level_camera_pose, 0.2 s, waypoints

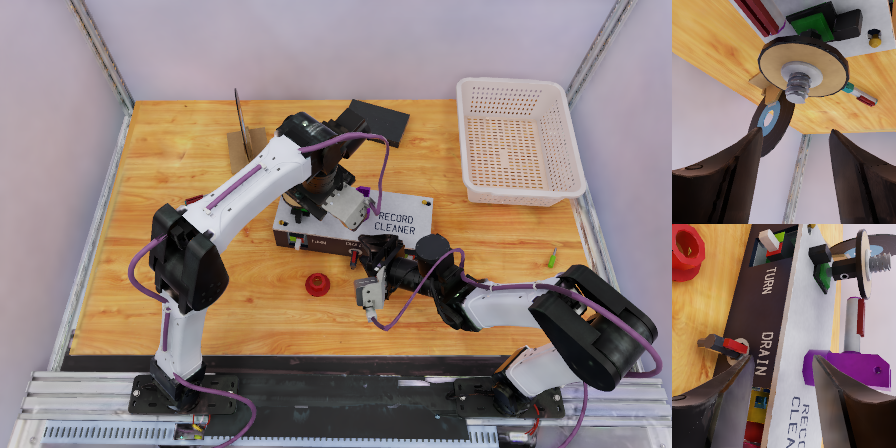R 54 869 434, -85 33 41, -9 -86 51, 45. L -68 771 540, -8 94 32, -62 20 -76, 51. Camera 974, 0 87 50, 100 0 0
R513717359415533541491414551045 L483693385492594532438520424051

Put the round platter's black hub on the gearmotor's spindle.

R516707361417532545494414550045 L483690384499594533482533407052
